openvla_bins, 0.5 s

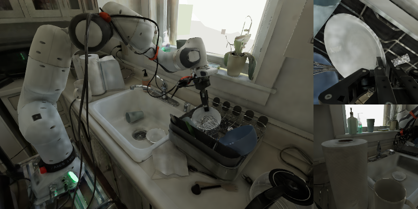R 257 22 787, 24 95 21, 33 -29 90, 5. Camera 577, -1 -84 -54

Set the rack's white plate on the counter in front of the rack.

125 110 124 128 128 127 1
